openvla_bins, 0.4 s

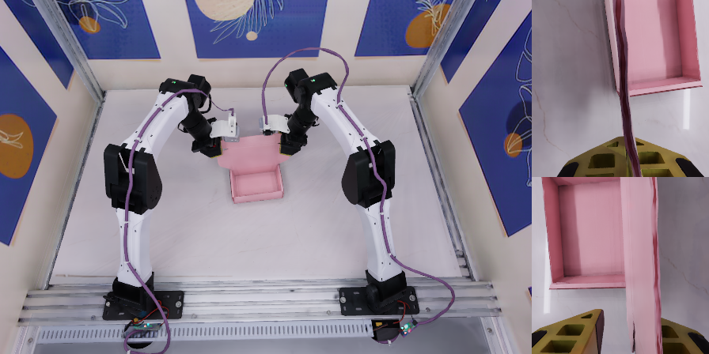R 48 -84 1005, -39 54 75, -8 -83 56, 21. L -136 -70 1006, 38 54 75, 2 81 -59, 1. Camera 955, 0 -51 -86

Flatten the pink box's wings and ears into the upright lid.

153 118 116 128 128 128 60 128 129 128 126 128 128 0
